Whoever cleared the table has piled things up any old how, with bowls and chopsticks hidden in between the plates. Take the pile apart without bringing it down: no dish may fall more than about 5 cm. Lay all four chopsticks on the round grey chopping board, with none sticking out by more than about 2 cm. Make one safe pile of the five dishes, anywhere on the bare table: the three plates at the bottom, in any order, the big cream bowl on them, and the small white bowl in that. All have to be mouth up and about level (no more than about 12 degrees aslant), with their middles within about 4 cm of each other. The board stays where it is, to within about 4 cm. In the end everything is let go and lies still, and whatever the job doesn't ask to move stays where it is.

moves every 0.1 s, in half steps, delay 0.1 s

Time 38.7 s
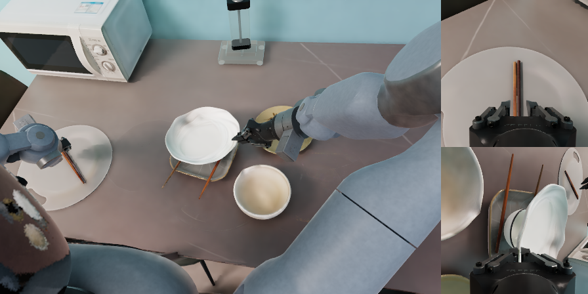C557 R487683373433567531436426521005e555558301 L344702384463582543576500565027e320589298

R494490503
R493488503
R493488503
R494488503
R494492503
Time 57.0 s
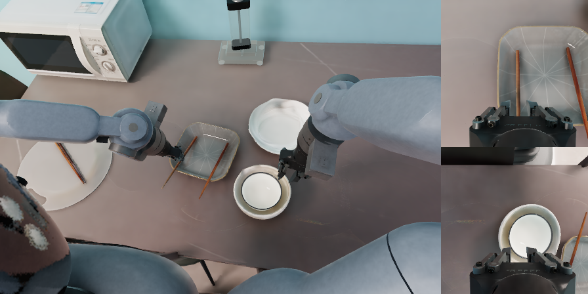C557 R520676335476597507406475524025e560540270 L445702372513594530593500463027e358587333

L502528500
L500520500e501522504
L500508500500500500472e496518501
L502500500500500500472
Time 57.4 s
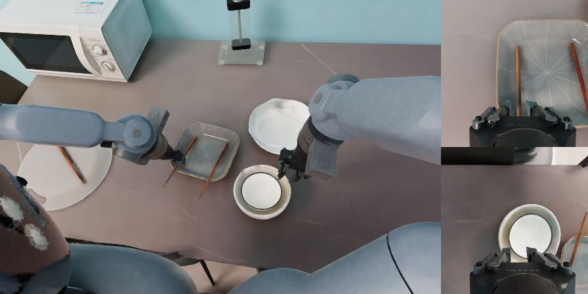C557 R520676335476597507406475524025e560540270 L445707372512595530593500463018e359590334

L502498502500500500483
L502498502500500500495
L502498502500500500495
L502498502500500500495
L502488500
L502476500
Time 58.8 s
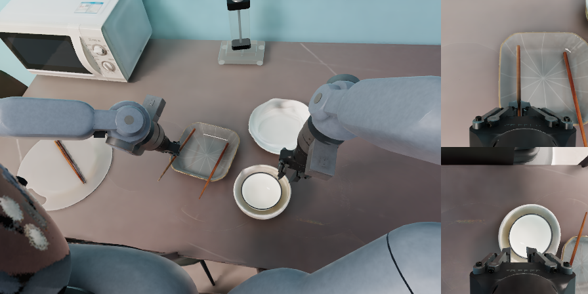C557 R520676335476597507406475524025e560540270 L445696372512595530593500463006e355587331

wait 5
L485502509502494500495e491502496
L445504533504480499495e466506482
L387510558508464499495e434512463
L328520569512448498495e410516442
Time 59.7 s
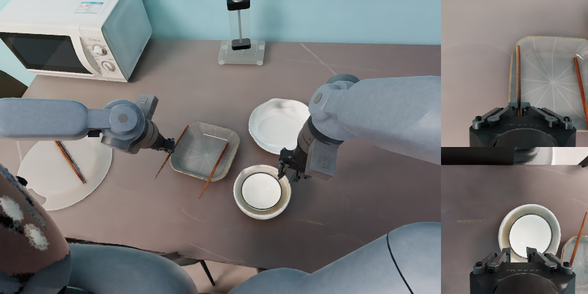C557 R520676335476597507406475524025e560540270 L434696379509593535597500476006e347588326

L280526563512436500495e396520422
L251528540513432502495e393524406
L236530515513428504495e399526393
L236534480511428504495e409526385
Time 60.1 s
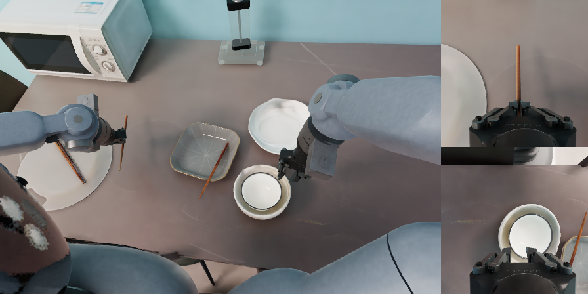C557 R520676335476597507406475524025e560540270 L384700389488589545597500526006e328592309

L257534454509436504495e426522386
L291530439507446505495e444518397
L345524441505458505495e463514419
L409516460503474504495e481510453
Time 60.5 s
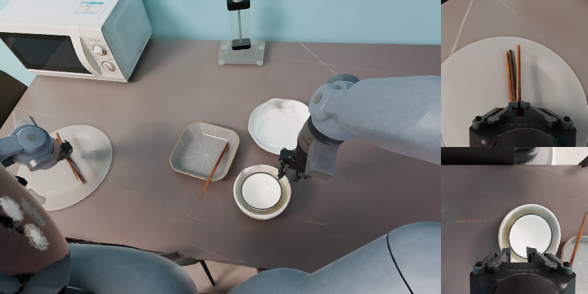C557 R520676335476597507406475524025e560540270 L340705379468585541579500562006e315596290

L466508482500490502495e493504483
L491502496
hold
hold
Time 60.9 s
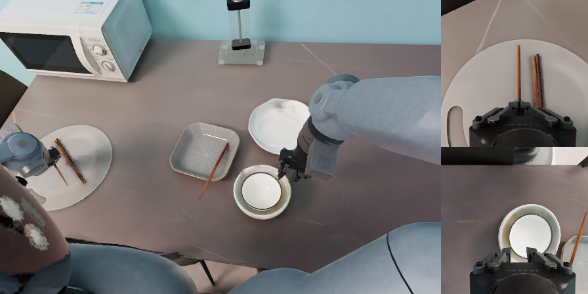C557 R520676335476597507406475524025e560540270 L336706376466585540576500565006e313597286

hold
L498512500
L498522500
L498526498
L498520498
L498514500
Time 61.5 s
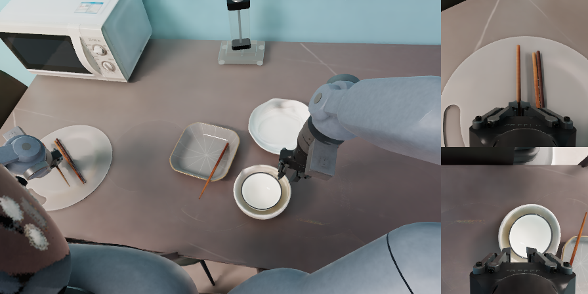C557 R520676335476597507406475524025e560540270 L336710377466585540576500565006e314598287

L498510500
L498506498500500500523
L498504498500500500523
L500502498500500500518
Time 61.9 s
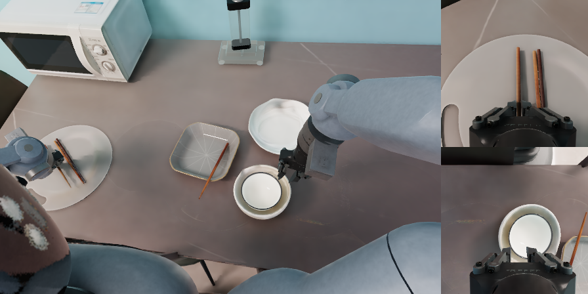C557 R520676335476597507406475524025e560540270 L336711377466585540576500565023e314598288

L498502498500500500505
L498490498
L500476498
L502470502
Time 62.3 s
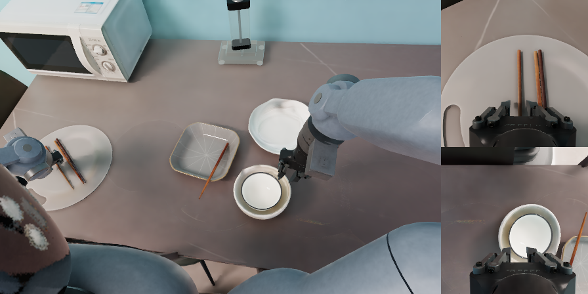C557 R520676335476597507406475524025e560540270 L335709376465585540576501565028e314598286

L505468505
L505468503
L505468503
L505480503
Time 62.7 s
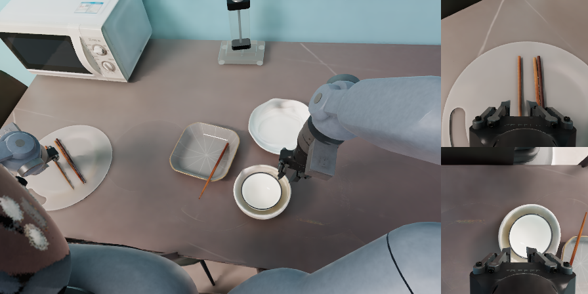C557 R520676335476597507406475524025e560540270 L335703376465585540576500565028e313597284

L505492503
L504498501
L504498501
L502498502
L502498502
L502498502
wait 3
L511498506500502500500e503498507
L540494519498510500500e511496528
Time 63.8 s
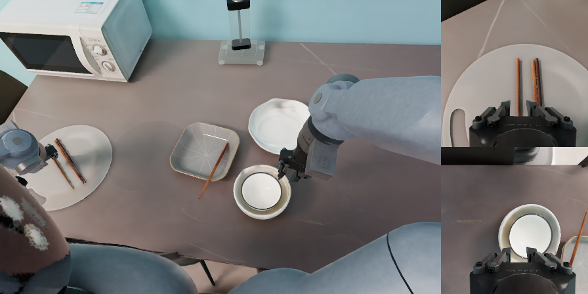C557 R520676335476597507406475524025e560540270 L336703377466585540576500565028e314596286

L581490540496520501500e523494557
L622490553494530501500e538492582
L659490554494538501500e553492600
L690490546492542500500e572492611
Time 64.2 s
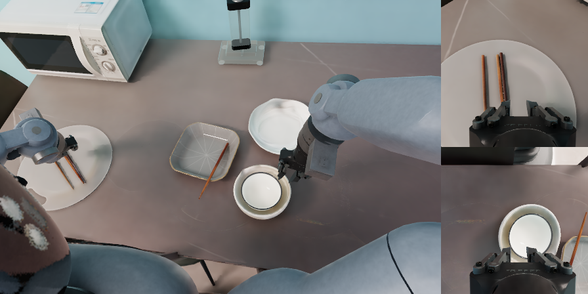C557 R520676335476597507406475524025e560540270 L361700387474586543588502547028e322595300

L720494532490546500500e589496618
L738494513490550500500e605502617
L749498484489552498500e617506606
L748500458487552498500e625510595
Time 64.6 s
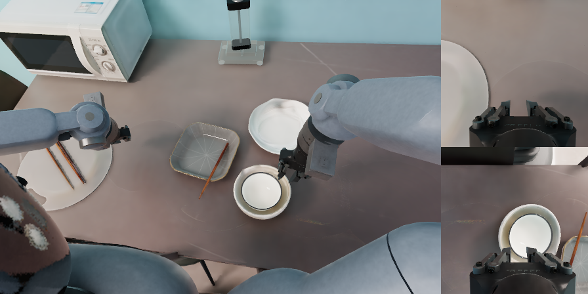C557 R520676335476597507406475524025e560540270 L411698389491590543599504512028e342595323

L738500433487550498500e629514580
L717498421489546496500e624514562
L685498413489540498500e612514546
L649498417491534498500e598514533
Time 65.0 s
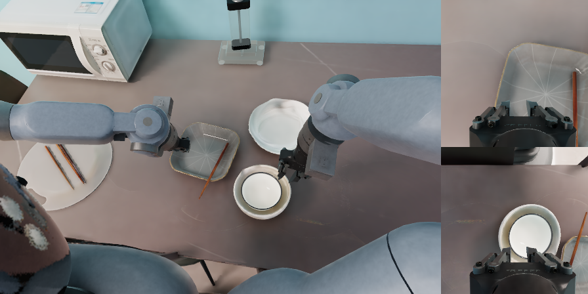C557 R520676335476597507406475524025e560540270 L457698372506593535597502477028e366597337

L608498433493526497500e571510519
L560500460496514499500e543508510
L522502486e517504505
hold
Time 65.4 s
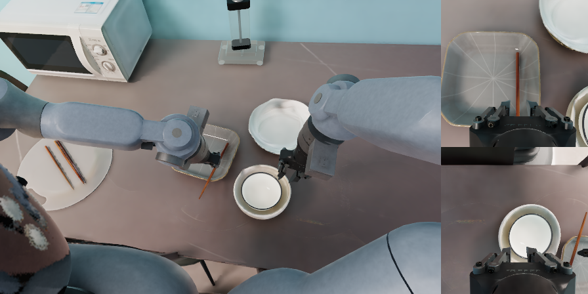C557 R520676335476597507406475524025e560540270 L473697362512594531594500465028e377598341

hold
hold
hold
hold
hold
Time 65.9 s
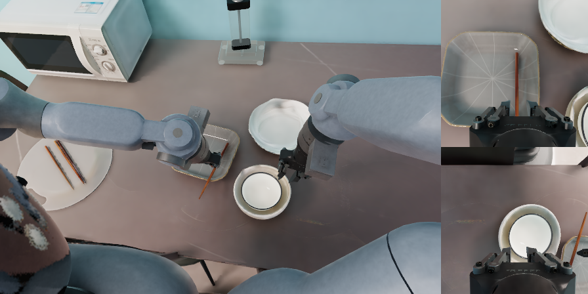C557 R520676335476597507406475524025e560540270 L472698363512594531594500465028e378599341

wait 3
L500510500
L498520502
L498526502
L498528502e498534498
L500524500e498534498
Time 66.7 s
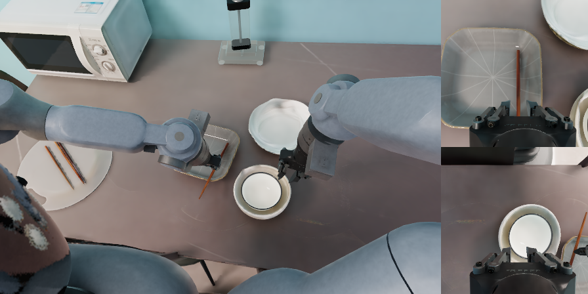C557 R520676335476597507406475524025e560540270 L472702363511594531594500465028e378601341

L500522498
L501518504
L500512502500500500472
L500504500500500500472
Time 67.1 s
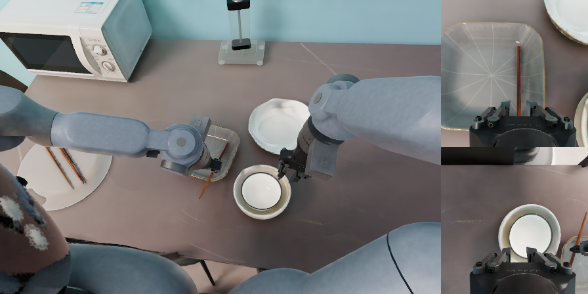C557 R520676335476597507406475524025e560540270 L472707363511595531594500466018e378605340

L502498502500500500483
L502498502500500500495
L502496502500500500495
L500496500500500500495
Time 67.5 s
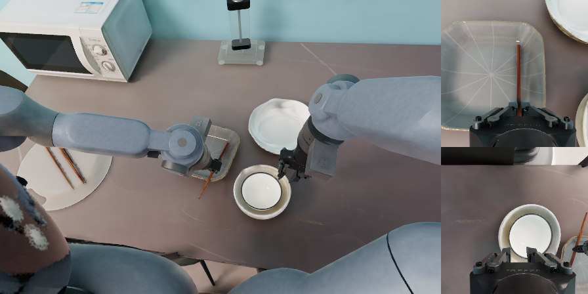C557 R520676335476597507406475524025e560540270 L472707363511595530594500466006e378605341

L500486500
L502474500
L502466502
L500468502
L500468500
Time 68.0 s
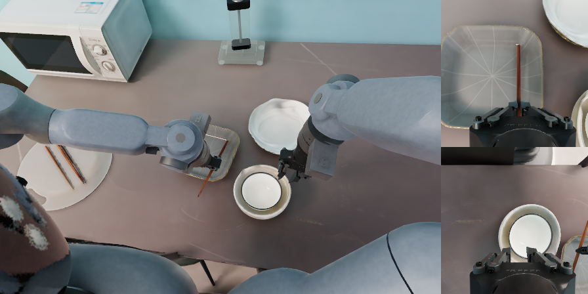C557 R520676335476597507406475524025e560540270 L472701363511595530594500466006e378603341

L502470500
L502468500
L500468500
L500468500e489498498
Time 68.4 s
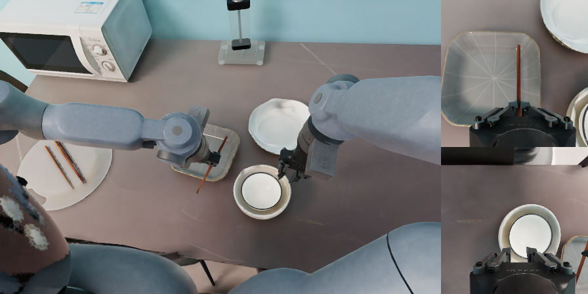C557 R520676335476597507406475524025e560540270 L472695363511595530594500466006e377600340

L500470500e489500498
L502472498
L500470498
L500480502
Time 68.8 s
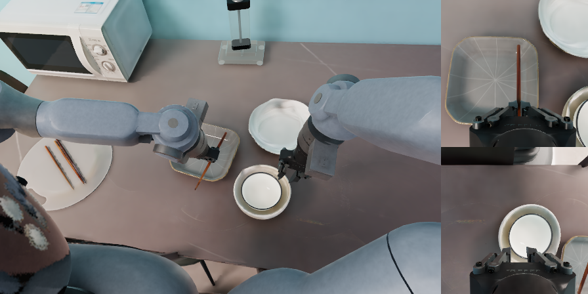C557 R520676335476597507406475524025e560540270 L472690363511595530594500466006e376599340

L500492502
hold
hold
L476506515500494500495e485496497
L411522557504474501495e451486487
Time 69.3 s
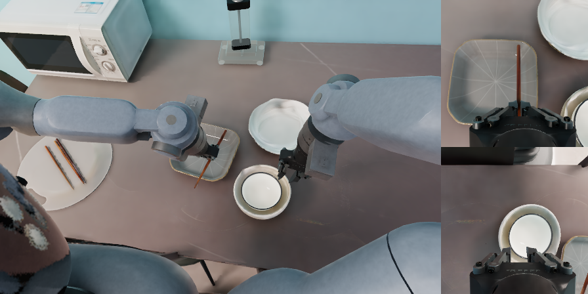C557 R520676335476597507406475524025e560540270 L471689364511595531594500467006e371597339

L320540603507448505495e409472470
L238550624511430506495e377464450
L181548621516420507495e360464428
L298528564509452506495e418480452
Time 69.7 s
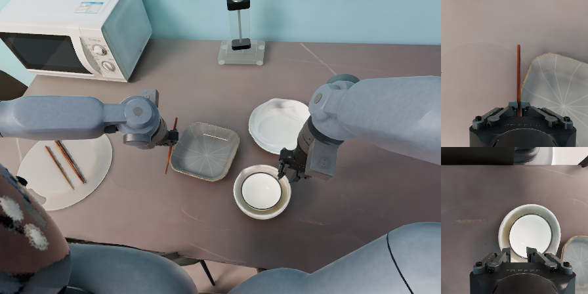C557 R520676335476597507406475524025e560540270 L421698387492592539599503514006e353592330

L292524539511452504495e422482443
L223528529518434501495e396480414
L282526508509452504495e422490433
L333520486509464502495e445496443
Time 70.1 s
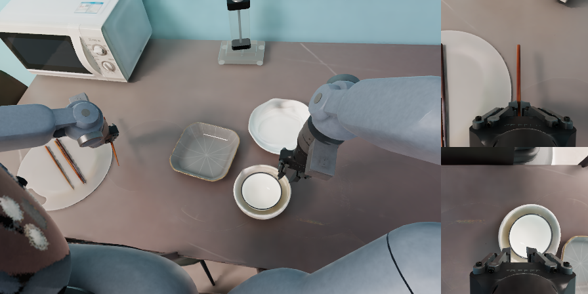C557 R520676335476597507406475524025e560540270 L376704392475588540587503549006e334589316

L324514484514460501495e441496434
L339524467507466505495e453500444
L447506488502488502495e484500481
L494496501
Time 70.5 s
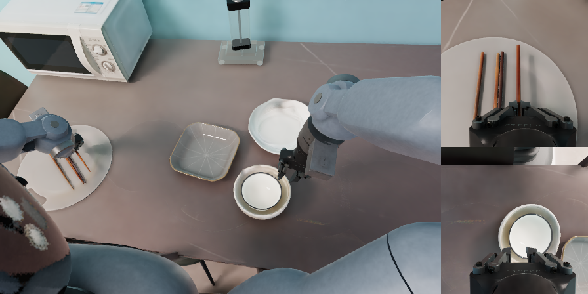C557 R520676335476597507406475524025e560540270 L351706389466585539576500565006e326589307

hold
hold
hold
L500512502
L500524502
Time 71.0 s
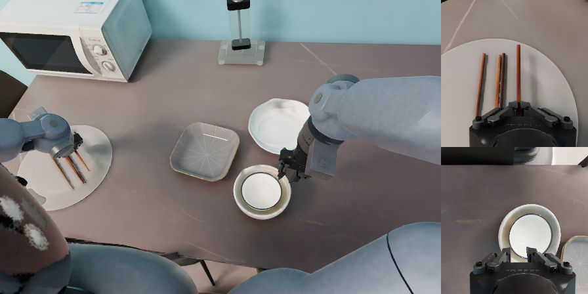C557 R520676335476597507406475524025e560540270 L351707389466585539576500565006e326589307

L498528502
L498518502e493526495
L498510502e490526492
L500506498500500498523
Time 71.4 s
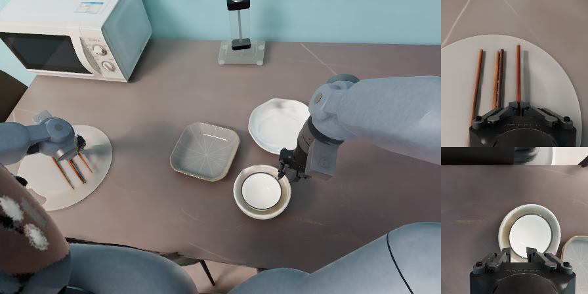C557 R520676335476597507406475524025e560540270 L351711389466585540576500565006e326592308

L498500498500500500523
L500498502500500500518
L502498502500500500505
L502486502e490510488
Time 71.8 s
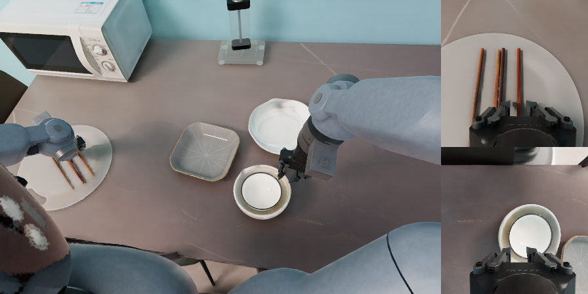C557 R520676335476597507406475524025e560540270 L351711389466585539576500565028e325594307

L500476500e486508480
L505474495
L509474492
L509472494
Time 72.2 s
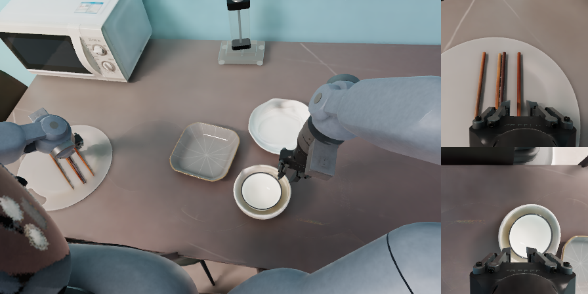C557 R520676335476597507406475524025e560540270 L351706389466585539576500565028e323594304

L510474490
L512476488
L514476489
L512474490e489506484
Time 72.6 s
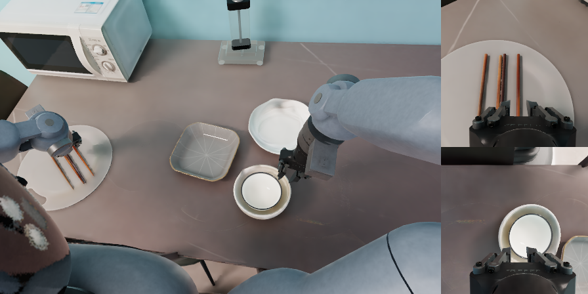C557 R520676335476597507406475524025e560540270 L353701387466585539576501565028e322593302

L512474490e489506484
L508488490
L505498495
hold
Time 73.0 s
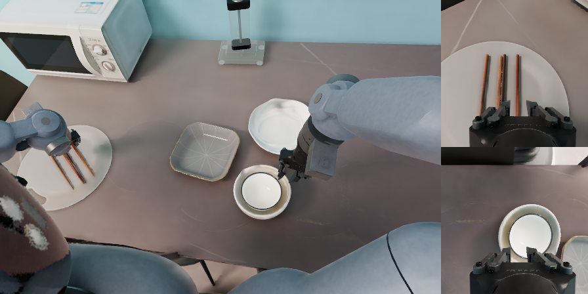C557 R520676335476597507406475524025e560540270 L354698385466585539576500565028e321593301

hold
R494502509500502502500e496500511
R482512534501506508500e481500542
R464526570503510514500e464502580
R447540595503512518500e450514611
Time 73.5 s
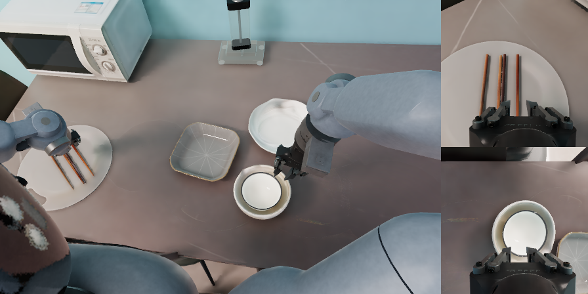C557 R515679342470595509409469527025e556541279 L354698385466585539576500565028e321593301

R425552612508510521500e438530627
R411560612508508523500e434544628
R404562597508506523500e436556616
R415552577508504519500e447554589
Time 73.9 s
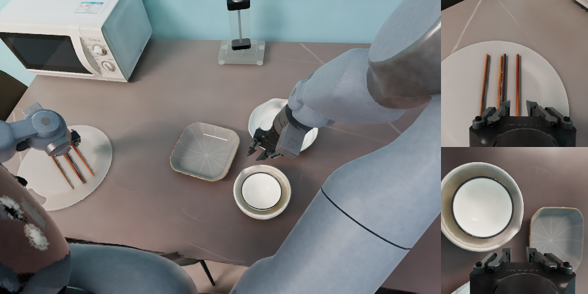C557 R496689364455587517418452531025e545547301 L354698385466585539576500565028e321593301

R443536545504502511500e468538555
R480516522e488518521
R497504507
R501498504
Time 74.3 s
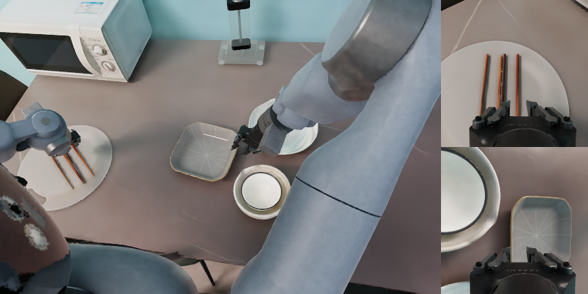C557 R489694369451585519421447530025e539553310 L354698385466585539576500565028e321593301

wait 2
R498510502
R496522503
R494530501
R494530501
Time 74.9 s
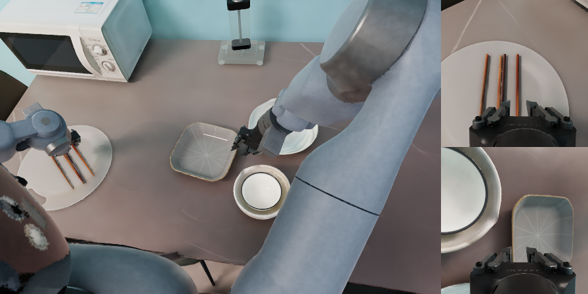C557 R488697370450585519421447531025e539556312 L354698385466585539576500565028e321593301

R494530503
R496530503
R491528504
R487526505
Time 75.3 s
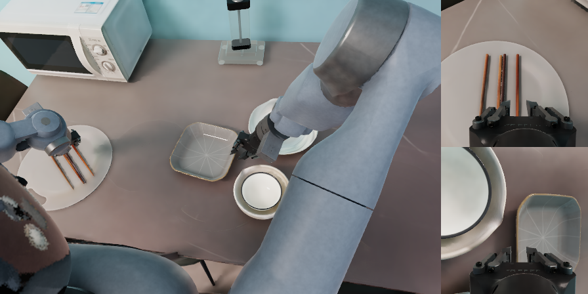C557 R487703370451585519421447531025e538560315 L354698385466585539576500565028e321593301

R485524505
R487526506
R487526506
R485526507
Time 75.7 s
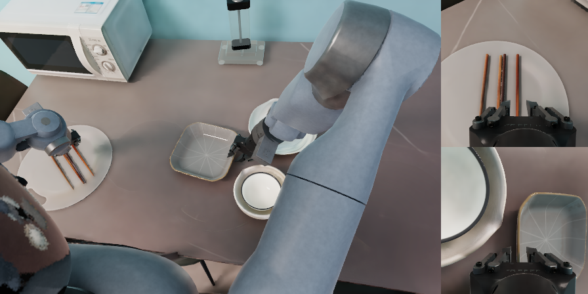C557 R484708371451585519421447530025e536564318 L354698385466585539576500565028e321593301

R491514506500500500475
R496504503500500500475
R500500502502500500485
hold
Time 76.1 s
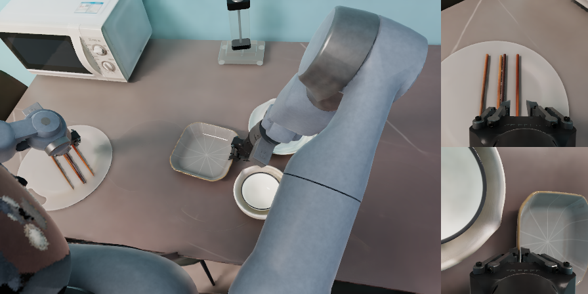C557 R483710372451585519421447530004e536566319 L354698385466585539576500565028e321593301

R500498500
hold
R500486500
R500474500
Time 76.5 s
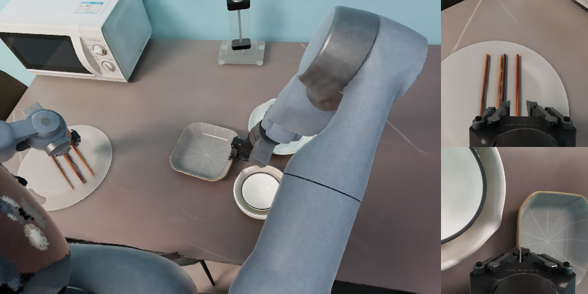C557 R483710371451585519420448530004e536565319 L354698385466585539576500565028e321593301

R497466505
R495464507
R497466505
R497466505
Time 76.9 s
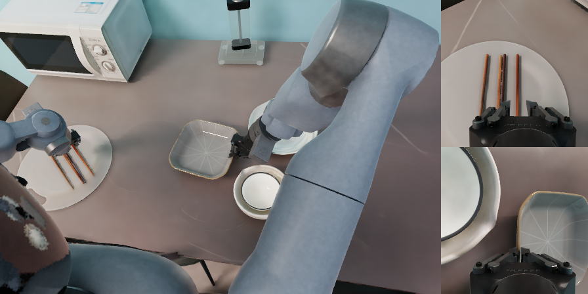C557 R483704371451585519420448530004e536561317 L354698385466585539576500565028e321593301

R497466505
R497466505
R497466505
R497466507
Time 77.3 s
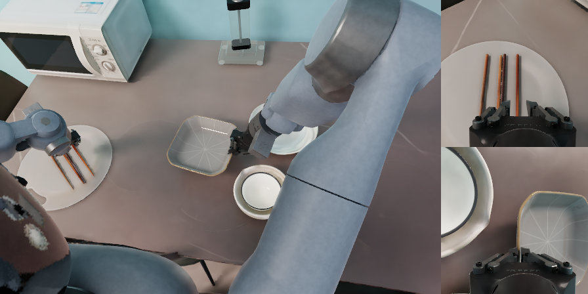C557 R483699371451585519420448530004e536556314 L354698385466585539576500565028e321593301

R497464507
R497466507
R497478505
R497488505
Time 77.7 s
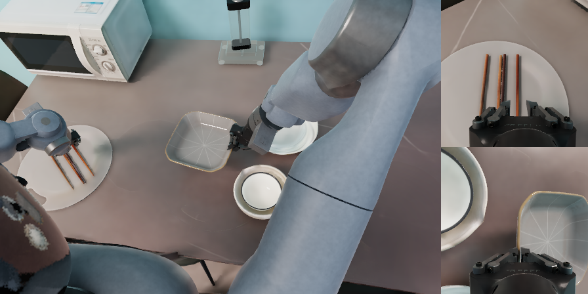C557 R483694371451585519420448530004e536553312 L354698385466585539576500565028e321593301

R496494503
R497494505
R497494507
R497492507
R497494507
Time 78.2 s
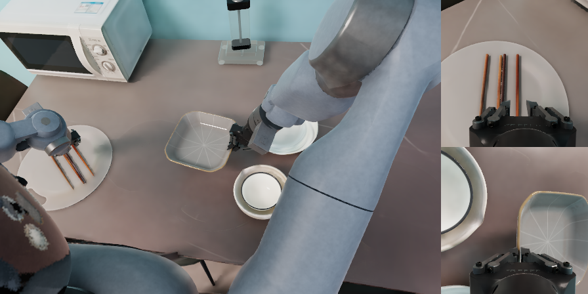C557 R483694371451585519420448530004e536553312 L354698385466585539576500565028e321593301

R497496505
R496498503
hold
hold
